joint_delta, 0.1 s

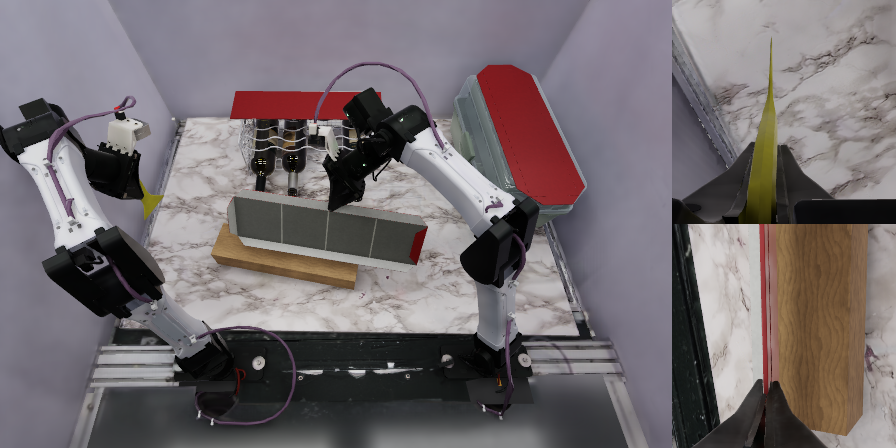R joints 37 118 124 -69 -44 -21, 290 48 230, -18 74 -64, 89 -16 -44, 2. L joints 34 103 111 -81 27 54, 329 473 228, 45 -21 -87, -40 -92 1, 7. Camera -110 43 852, 49 -1 -87, -1 -100 0

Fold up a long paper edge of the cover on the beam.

R542543554543544562498 L500500500500500500493
